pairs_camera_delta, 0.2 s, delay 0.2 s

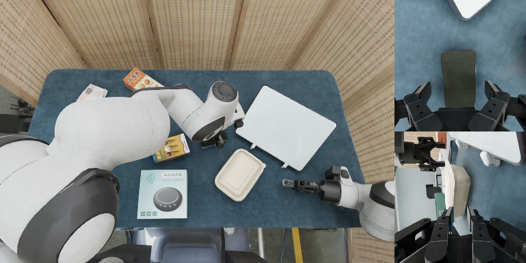R 331 192 766, -94 -11 32, 25 41 88, 22. L 66 14 850, -2 36 93, 32 88 -34, 80. Camera 839, 1 -37 -93

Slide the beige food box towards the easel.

R: position x=+0 y=+0 z=+0 grip=+1 | L: position x=+6 y=+5 z=-38 rotation rx=-2.0 ry=+12.6 rz=+6.0 grip=-26
